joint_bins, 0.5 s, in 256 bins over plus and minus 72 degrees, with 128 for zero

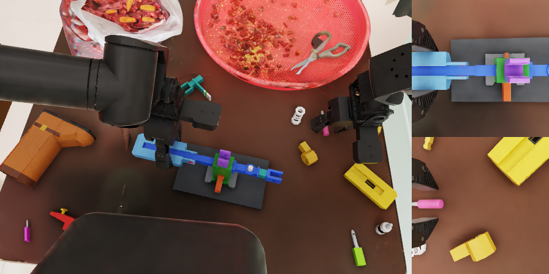R joints -68 -50 70 -68 70 -68 39, 531 -326 21, 26 1 -97, -9 100 -1, 43. L joints -103 28 -110 -111 49 66 -41, 397 66 82, 0 -1 -100, -99 16 0, 56. Camera 73 -45 819, 45 4 -89, 9 -100 0

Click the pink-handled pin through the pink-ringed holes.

128 128 128 128 128 128 128 7 128 128 128 128 128 128 128 105
